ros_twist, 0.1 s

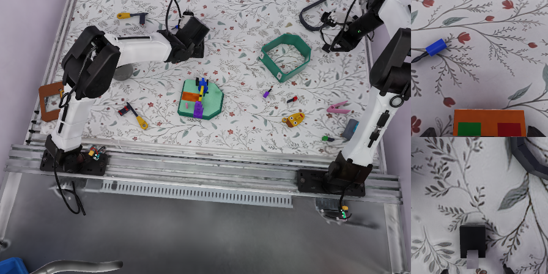R 488 -438 43, 16 20 -97, 84 -54 3, 42. L 457 84 28, 68 0 -73, -1 -100 -1, 71. Camera -154 -21 854, 31 2 -95, 8 -100 1

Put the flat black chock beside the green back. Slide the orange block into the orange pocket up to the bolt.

right_twist: {linear: {x: -0.002, y: -0.001, z: -0.003}, angular: {x: 0.00, y: 0.00, z: 0.00}}
right_gripper: {position: 0.043}
left_twist: {linear: {x: -0.004, y: 0.004, z: -0.005}, angular: {x: 0.01, y: 0.05, z: 0.00}}
left_gripper: {position: 0.072}
